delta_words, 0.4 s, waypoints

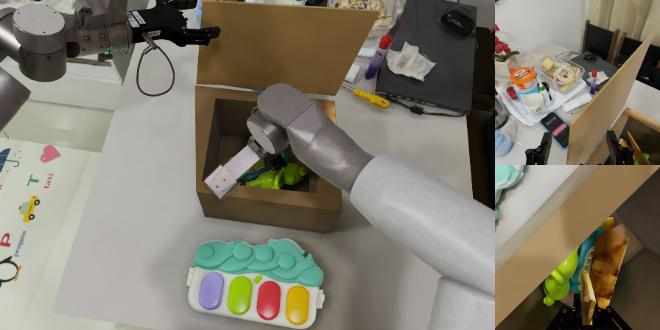R 39 789 354, -3 98 18, -63 -16 76, 10. L -78 529 500, 78 38 51, 55 0 -84, 69. Camera 927, 0 92 40, 100 0 0

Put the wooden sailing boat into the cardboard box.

R left 2 down 18 near 4 tipnear 1 tipleft 1 close 10 L up 1 tipaway 0 open 1
